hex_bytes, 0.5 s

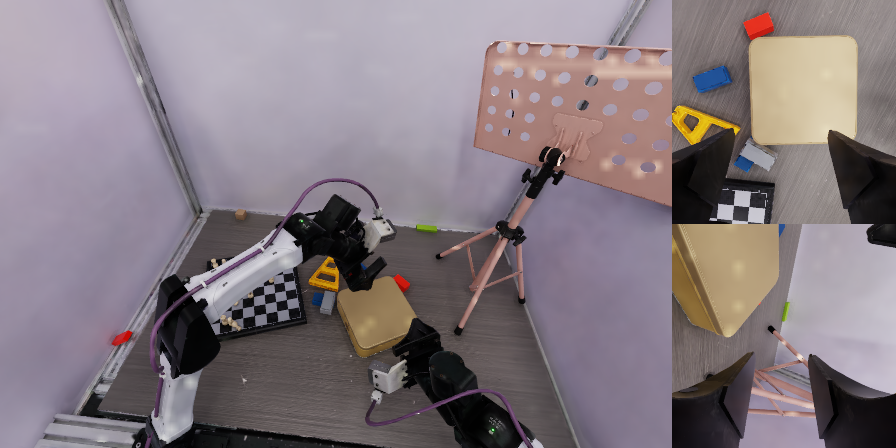R 195 663 318, -32 40 86, -15 -91 38, 50. L 81 615 454, 67 70 24, 34 -1 -94, 85. Camera 828, 2 71 71, 100 -3 0

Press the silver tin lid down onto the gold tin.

8008008008008008006CF8007FC80280E8087E8000
